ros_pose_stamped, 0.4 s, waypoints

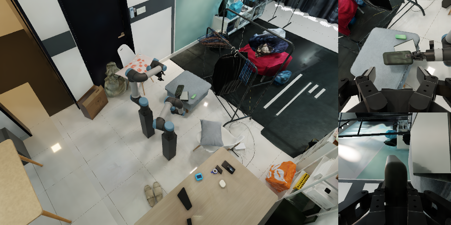R 630 254 473, 87 49 5, 4 2 -100, 25. L 443 365 870, 63 -29 -72, -74 -52 -43, 70. Camera -817 -1176 2728, 39 45 -80, 75 -66 0
right_pose: {position: {x: 0.6297, y: 0.2541, z: 0.4733}, orientation: {x: -0.597, y: 0.347, z: -0.368, w: 0.623}}
right_gripper: {position: 0.0252}
left_pose: {position: {x: 0.4430, y: 0.3654, z: 0.8700}, orientation: {x: -0.788, y: 0.489, z: -0.372, w: 0.045}}
left_gripper: {position: 0.0701}

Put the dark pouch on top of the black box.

right_pose: {position: {x: 0.6250, y: 0.1453, z: 0.4652}, orientation: {x: -0.598, y: 0.314, z: -0.372, w: 0.637}}
right_gripper: {position: 0.0000}
left_pose: {position: {x: 0.4430, y: 0.3654, z: 0.8698}, orientation: {x: -0.786, y: 0.493, z: -0.370, w: 0.049}}
left_gripper: {position: 0.0703}
